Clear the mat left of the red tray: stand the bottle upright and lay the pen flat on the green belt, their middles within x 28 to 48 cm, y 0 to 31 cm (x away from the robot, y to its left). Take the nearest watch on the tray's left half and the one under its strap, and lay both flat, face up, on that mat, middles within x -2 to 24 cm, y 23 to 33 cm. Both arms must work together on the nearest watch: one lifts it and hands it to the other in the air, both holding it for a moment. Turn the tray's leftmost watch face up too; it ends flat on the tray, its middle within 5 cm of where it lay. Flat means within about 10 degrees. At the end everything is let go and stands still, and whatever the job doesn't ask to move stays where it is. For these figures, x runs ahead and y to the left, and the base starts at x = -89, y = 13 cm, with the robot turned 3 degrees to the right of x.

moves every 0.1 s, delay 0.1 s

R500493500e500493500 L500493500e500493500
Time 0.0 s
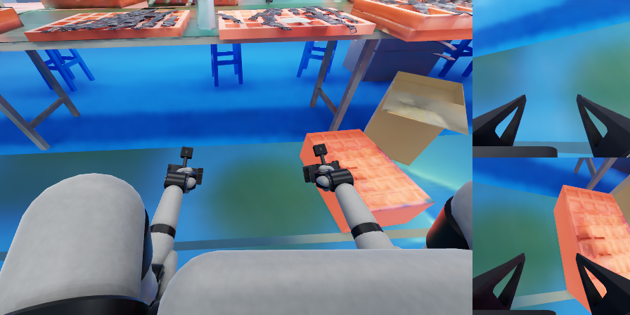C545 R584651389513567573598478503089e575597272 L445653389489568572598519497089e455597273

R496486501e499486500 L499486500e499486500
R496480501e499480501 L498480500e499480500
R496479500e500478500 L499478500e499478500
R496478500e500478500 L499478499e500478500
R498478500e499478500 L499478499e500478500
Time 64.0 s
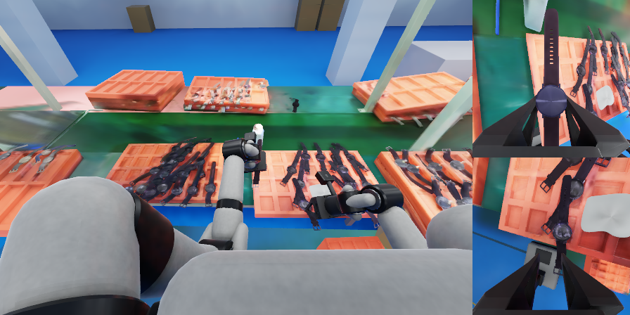C546 R565656335476589538596516523037e590606242 L523649380530583547595474485043e492603281

R510513496496500483500 L510507509499498517490
R507523496491500487500 L511506510499498517490
R506514501494500493500 L509515508500498513490e524481511
R505501504 L508523506501499508490e520484509
R502498503e495502500 L506524502
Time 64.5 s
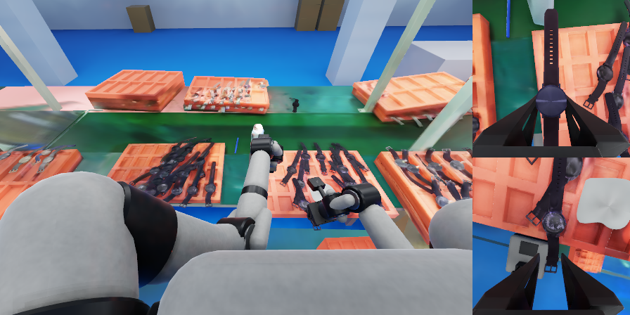C546 R567662333491595530597502523037e588607245 L526656383505588547599499489043e500596287

R503499501e494502498 L505521498
L500511503
L501507504
L501505503
L501504502
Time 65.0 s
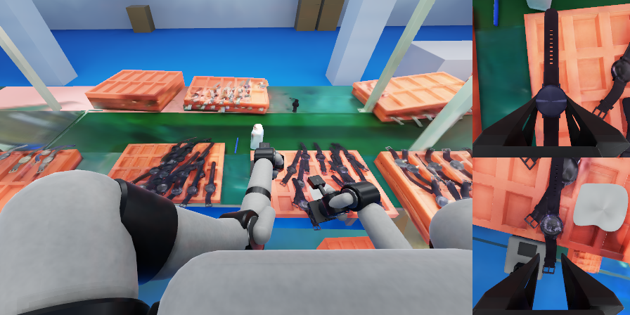C546 R568662334493595531597500523037e587608245 L527666382504589545599501490043e502594289

L501500503501500499517e506496500
L501498503501500499517e507497499
L504496502500500499512
L503497501
L501490501500500500506
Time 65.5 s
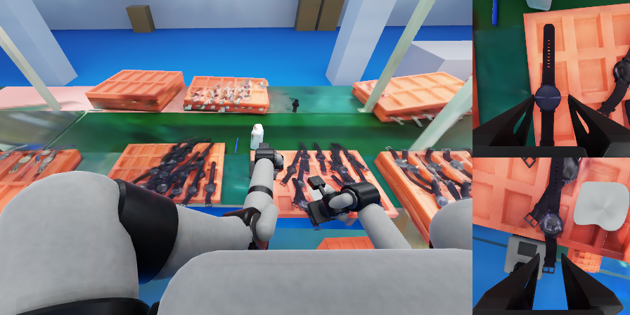C546 R568662334493595531597500523037e587608245 L527666383504589545599501490058e503593289

L500482503501500500506
L501480505
L502486502
L502491499
L502491500
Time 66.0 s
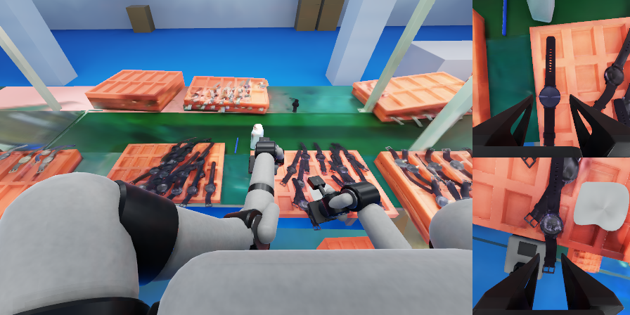C546 R568662334493595531597500523037e587608245 L526660384503589546599501490063e504593289

L502490501
L503491501
Re496501498 L503491501
Re496501498 L503492500
L503494501
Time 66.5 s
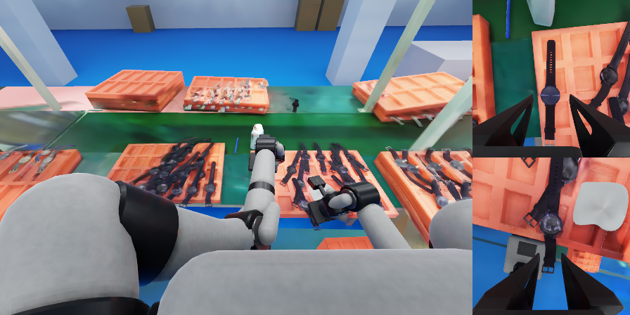C546 R568662334493595531597500523037e586608245 L526656385503589546599502490063e504593288

L503497500
L502499499
L502499500
L502499500
L502498500
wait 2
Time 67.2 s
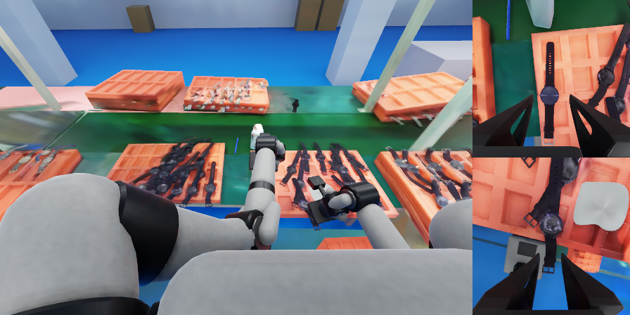C546 R568662334493595531597500523037e586608245 L526655385504589546599501490063e504594288

hold
hold
R500505500 L491495499501502492500
R501511501498500499500 L482491499502503483500
R502515501 L472492498502503481494
R500513502 L472498494501503482494
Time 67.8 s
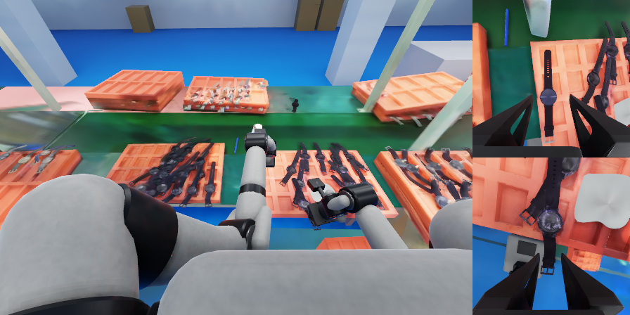C546 R568665333494596528597500523037e586608245 L524650386520585549598485486062e500598285

R501508504 L474495495502503482493
R500507502 L474491497502503482500
R500504502501500500472 L474491497502503482495
R501502502500500500472 L475491497502503482500
R501500502500499500485 L478488498502503482495
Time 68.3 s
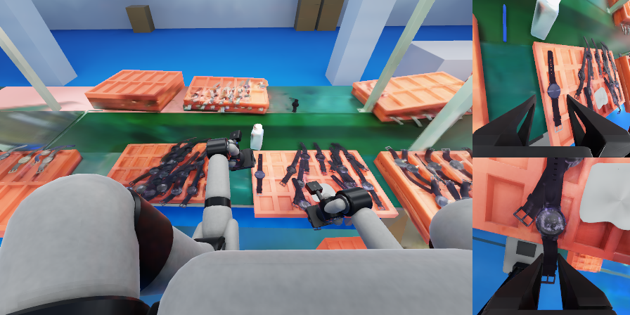C546 R568669333494596529597500523019e586608245 L511647383554569548584450479051e485605280

R501500502500499500491 L481487498502503482500
R500500501500500500491 L486486497502503481500
R500500501500500500491 L489486496502503481500
R500485503503500502490 L494485495502502481500
R498470504506500503490 L497485494502501481500
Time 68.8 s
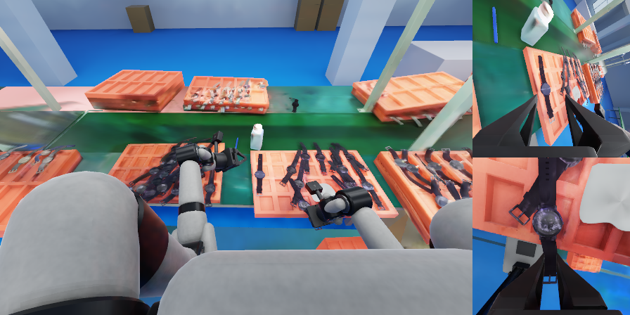C546 R568669334493596529597500523019e586608245 L505641382574548547563427474048e476607279

R490467506505502510490 L501485493501501481500
R483477503501503517490 L502487491500502480500
R479482503500503520490 L502486492500502480500
R477481504500502520490 L502486492500501480500
R477482504500502520490 L502486491500501480500
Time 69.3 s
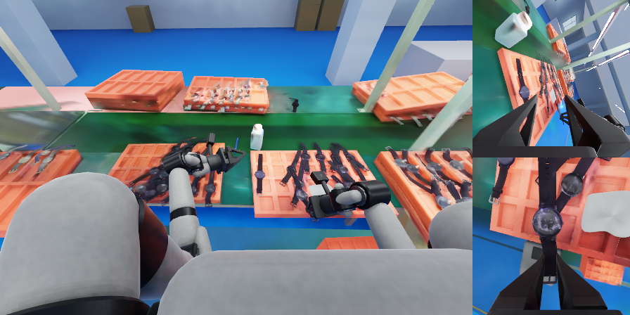C546 R562657337473590534596521520019e584610244 L506632379587518545533410470048e475608277

R478482505501502520490 L502487490500502480500e495501495
R477483506501501520490e500499503 L502486491500502480500e494501496
R476485505500500520490e503497504 L500486492501501481500
R479486508501500518490 L499491496501500489500
R479484511502500519490 L498499499500499497500
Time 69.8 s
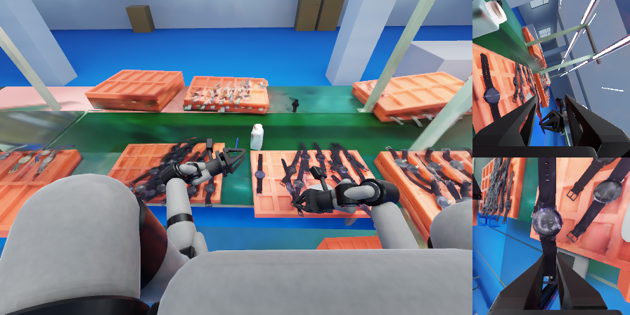C546 R550650338444575535582554518019e582611245 L508625374590487542501405470048e474608276

R474484510502499520490 L498499501
R475485511502498520490e509494507 L498499501
R474484511503498520490e512493508 L498499500
R476486509502497519490 L498499500
R476486508502497519490
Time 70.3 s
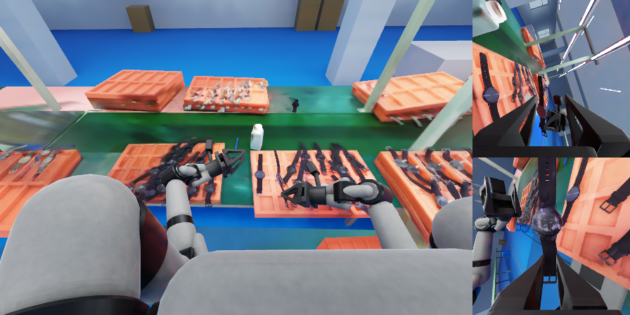C546 R538644344421550536559578522019e583610248 L508625374590486542500405470048e473608276

R474485509502497519490
R474484510502498520490 Le494499500
R474483511502498520490 Le494499500
R485487507502499512490
R487487507502499510490
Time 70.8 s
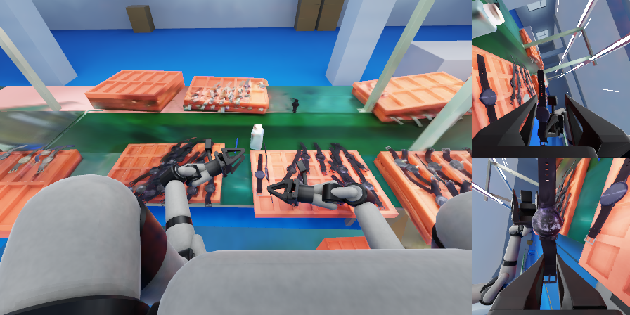C546 R526640347408522533530592525019e582610253 L507624374589485543498405469048e473609275

R484487507502498513490
R483488507502498513490
R491491505501500507490
R494492505501500505490
R492492505501499506490
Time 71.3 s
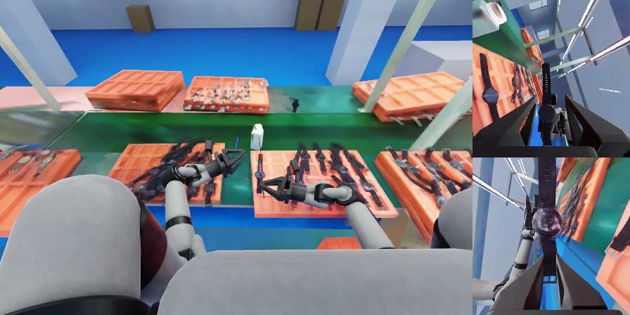C546 R520637349405505531514595527019e580610256 L508625374589486543499405470048e473609275

R491492505502499507490
R492492504502500506490
R493493504501500505490
R493493503501499506490
R493493504501499506490
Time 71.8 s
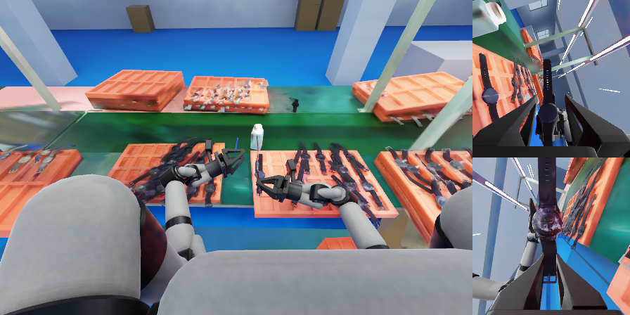C546 R516635351405495530504596528019e578610258 L508625374589485543499405470048e472609275

R496494503 Le494498500
R498495502 Le494498500
R499496502
R499496502
R499495501
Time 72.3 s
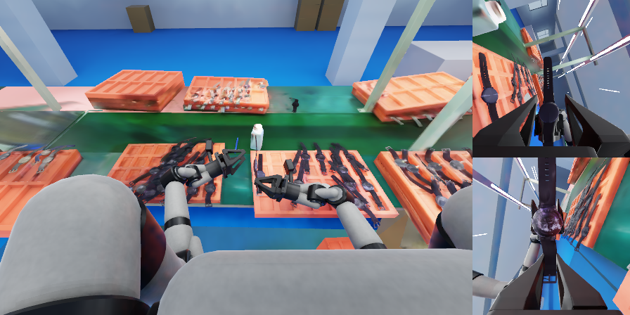C546 R515634351405492530501596528019e578610259 L508625374589485543499405470048e471609275

R499496501
R499497501 L500498501
R499497501
R500498500
hold
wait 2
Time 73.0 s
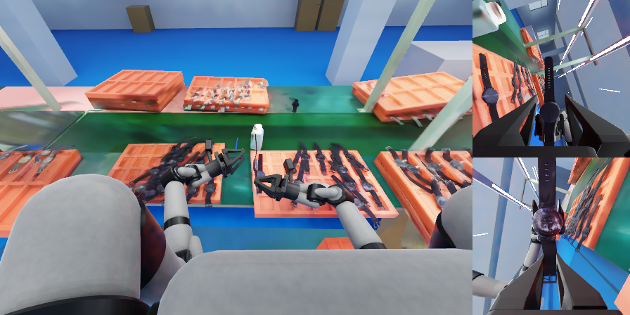C546 R515634351405491530500596528019e578610260 L508625374589485543499405470048e471609275

L510500500
L520501500
L526501500500501501500
L525502500
L519501500500500501488
L516500499500500500488
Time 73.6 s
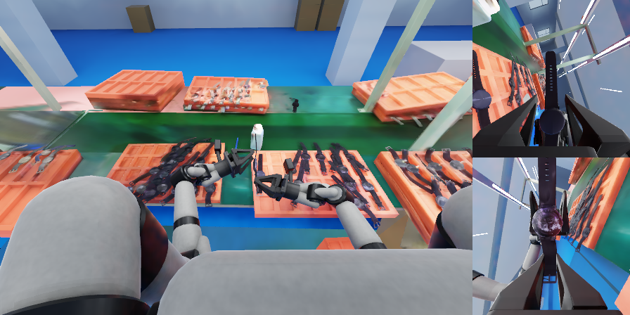C546 R515634351405491530500596529019e578610260 L517626375590486542500405470042e475609275

L509500499500500500466
L503500499500500500472
L500501500500499501486
L500501500500500501490
L501500499500500501490
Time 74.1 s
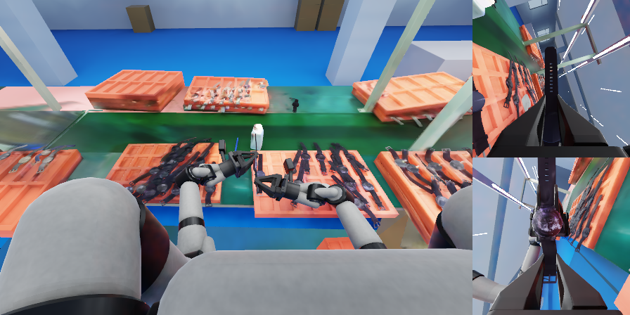C546 R515634351405491530500596529019e578610259 L519626374589486542499405470018e477609274

L500500500500500501490
hold
hold
hold
hold
R500499500500500500521
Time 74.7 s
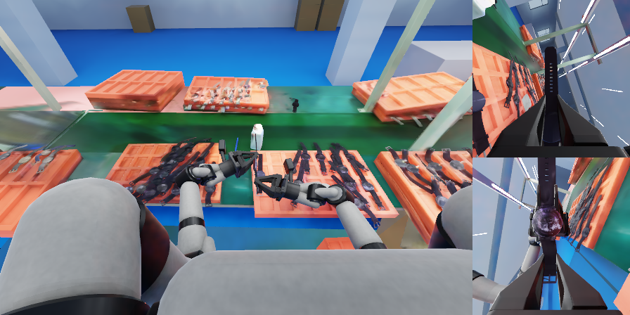C546 R515634351405492530501596529019e578610259 L519626374589486543500405470018e477609274

R500499500500500500521
R501499500500500500516
L500497500
R516500501500501498500 L499498500
R530502503500501496500 L498498500
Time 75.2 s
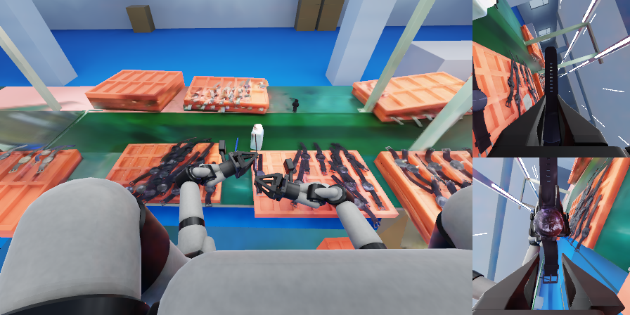C546 R515634351405492530501596529038e578610259 L519627374590487543501405470018e477609274

R537503503499502495500 L497498499
R530507507498503489500 L492503502500499507490
R523511510498505484500 L487508505500498515490
R521511512498505482500 L484510507500498519490
R521511513498506482500 L485509507499499519490
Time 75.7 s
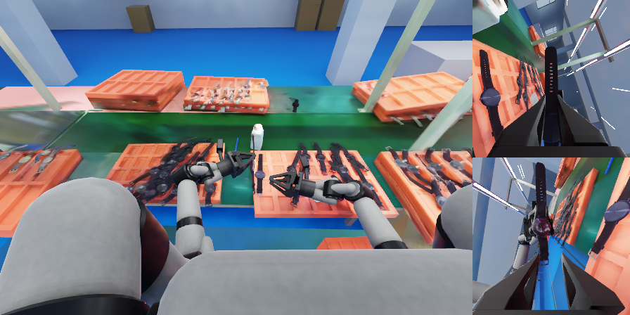C546 R530638355407510535520594527038e583608259 L516629376590499544514405470018e476609274

R522513513498506482500 L485509507499499519490
R522513513498506482500 L486508507500499519490
R522513513497506482500 L486509507500499519490
R521511514498506482500 L486509507499499520490
R521510514498506481500 L486509507499499520490
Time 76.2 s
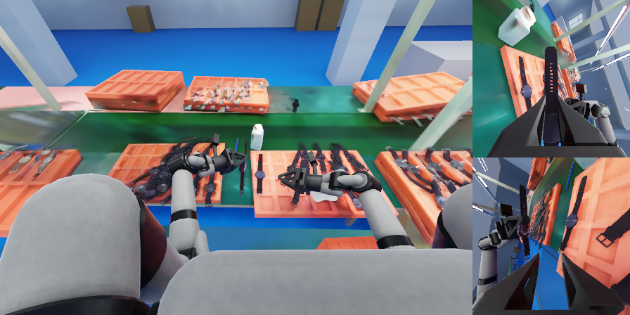C546 R541645361419539544551584519038e583607261 L508636379583530547546415473018e473608276

R522511513498506482500 L487508507500499519490e490495505
R521510511498505482500 L487510506499498519490
R521510509497505481500 L487511506499498519490
R517508506496505482500 L489510506499497519490
R514507505495504482500 L492510505498497518490
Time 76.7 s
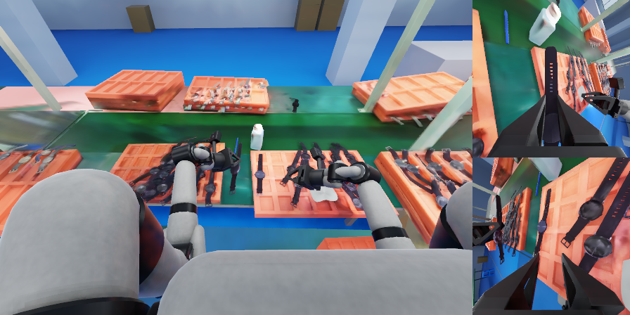C546 R552651367442565549577563508038e580607264 L501643382565558548574436477018e471606278

R511506501494503482500 L492513503497496518490
R509505498494503482500 L496512504498496517490
R508504495493503483500 L496514503497496517490
R507504493493503483500 L496515503497496518490
R506503494493502483500e471504508 L496513504497496518490
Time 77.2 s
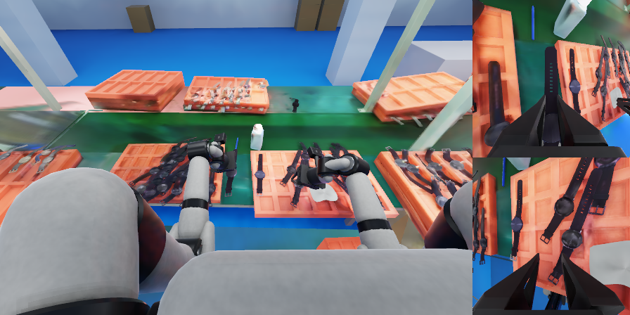C546 R558655366469585543593535497038e574608268 L497652383538579549592464486018e475605281

R505503494493502483500e467503509 L497512505498495517490
R502502494493503485500 L496512505498495517490
R505503492492503483500 L497513504498496518490
R503508493491507488500 L499520504499497513490
R501512495492512493500 L500527504499498508490
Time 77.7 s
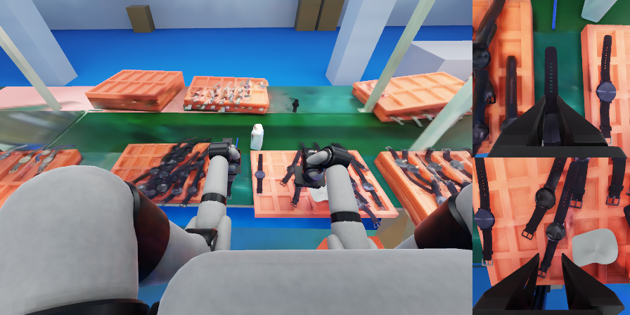C546 R562657363502595531599502488038e557609274 L494662385505588546600496496018e483602285

R498516495492515499500 L500526501499499503490
R498517496492517502500 L498518502e510495503
R497509499496511501500 L500509504e510496502
R495499502 L505508502
R499497502 L505507500
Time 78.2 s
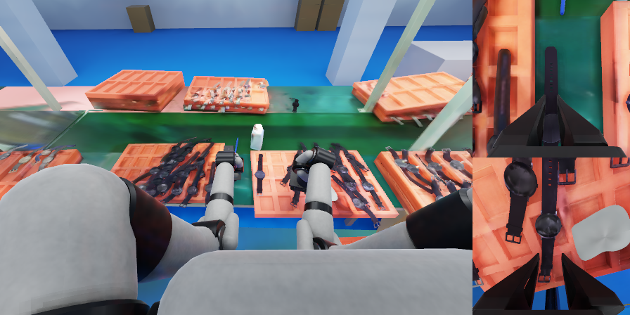C546 R562664360507598520595500468038e542606279 L492672385501589546600501497018e486600287

R502498501 L502504501
R502498501e492496502 L500500503501500500514
Re490496502 L501498503501500500514
R496498501 L501498502500500500512e507498500
R496500499 L500498501e508498499
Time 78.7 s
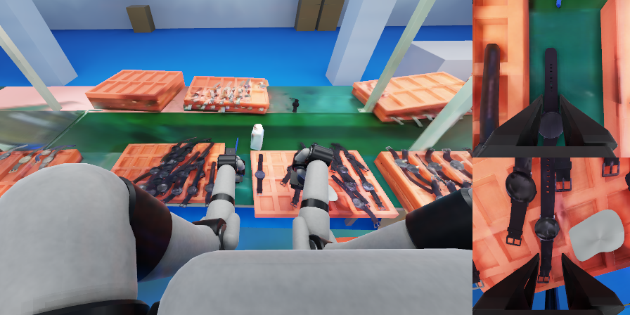C546 R563663362509597521594498467038e540605279 L493674385500589546600501497031e487600287

R498501499 L503486501
L502477501
L501475503
Re491495502 L500486502
Re491495502 L501489501500500499505
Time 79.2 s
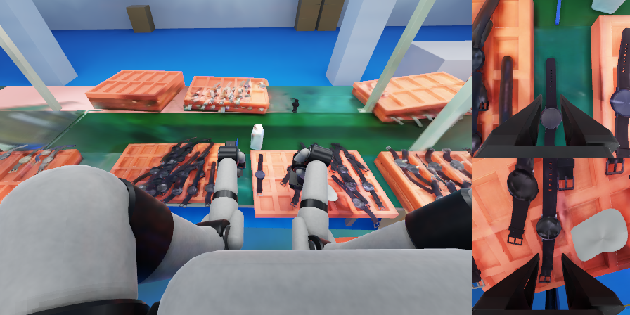C546 R563664361509598520595498467038e540605279 L494666387501589547600501497031e489600287

R497498500 L501489500500500499505
R499498499 L501487501
R500499499 L500490500
L500493499
L500493499
